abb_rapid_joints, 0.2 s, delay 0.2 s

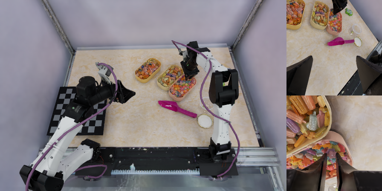R joints 10 127 105 -51 -2 -8, 462 -220 53, 28 9 -96, 31 -95 0, 17. L joints -21 48 47 -18 27 -20, 240 125 273, 63 -72 -29, -57 -68 47, 86. Camera -171 20 953, 49 3 -87, 1 -100 -4
T_ROB_R: MoveAbsJ [9.8,126.5,105.4,-51.4,-1.7,-7.8], vmax, fine, tool0;
T_ROB_R: g_MoveTo 17.0;
T_ROB_L: MoveAbsJ [-20.7,48.1,47.3,-18.0,26.9,-20.1], vmax, fine, tool0;
T_ROB_L: g_MoveTo 85.8;

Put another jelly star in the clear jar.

T_ROB_R: MoveAbsJ [9.9,123.5,105.2,-51.0,-1.6,-7.7], vmax, fine, tool0;
T_ROB_R: g_MoveTo 10.3;
